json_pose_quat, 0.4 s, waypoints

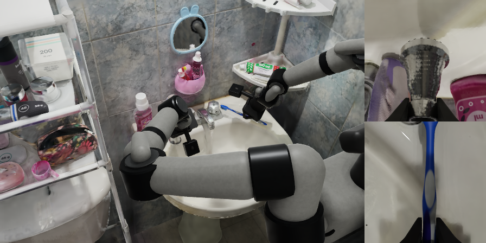R 498 -135 41, 39 9 -92, 57 -81 16, 11. L 506 149 81, 46 0 -89, -2 100 -1, 20. Camera -175 434 891, 63 -29 -72, -42 -91 0
{"right": {"position": [0.498, -0.135, 0.041], "rotation": [0.020, 0.928, 0.312, 0.204], "gripper": 0.011}, "left": {"position": [0.506, 0.149, 0.081], "rotation": [0.237, -0.013, 0.971, -0.002], "gripper": 0.020}}

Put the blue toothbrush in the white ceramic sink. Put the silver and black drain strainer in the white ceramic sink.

{"right": {"position": [0.497, -0.138, 0.053], "rotation": [0.025, 0.928, 0.304, 0.213], "gripper": 0.000}, "left": {"position": [0.503, 0.145, 0.089], "rotation": [0.239, -0.017, 0.971, 0.004], "gripper": 0.000}}
